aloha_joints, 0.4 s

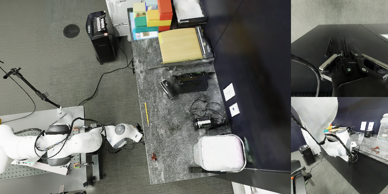R joints -4 70 7 -81 -39 172 33, 754 71 -143, 38 1 -92, -4 100 0, 29. Camera 768 -132 1427, 3 30 -95, 100 -10 0
[-0.069, 1.218, 0.128, -1.410, -0.686, 3.004, 0.577, 0.35]

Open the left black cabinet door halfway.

[-0.076, 1.235, 0.136, -1.393, -0.682, 3.006, 0.557, 0.34]
